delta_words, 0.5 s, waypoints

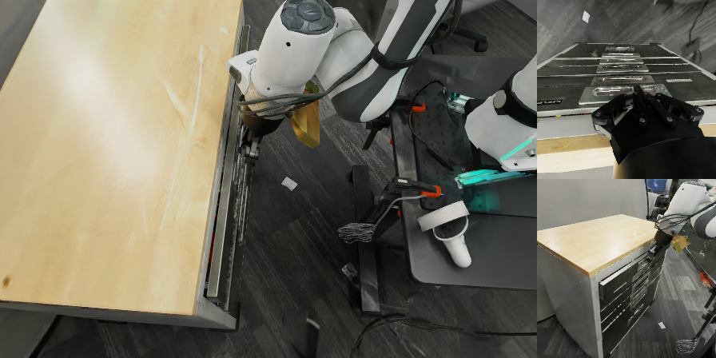R -53 628 367, -31 95 -2, -8 -4 -100, 0. Camera 547, 0 90 43, 100 1 0

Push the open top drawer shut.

R left 10 up 1 ccw 1 open 1
